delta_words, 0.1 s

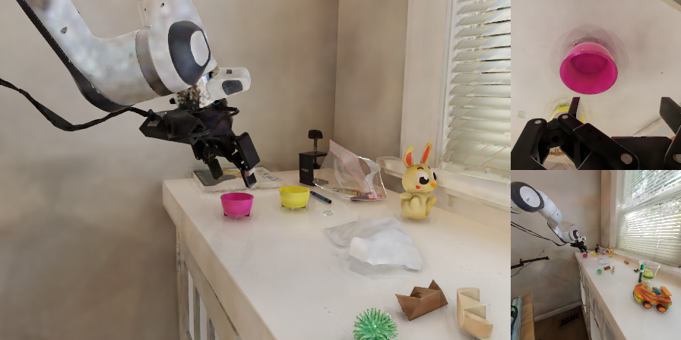R -38 185 798, 30 91 30, -71 0 71, 87. Camera 238, 0 20 98, 100 0 0

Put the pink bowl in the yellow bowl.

R right 3 down 2 near 25 tipnear 2 tipleft 2
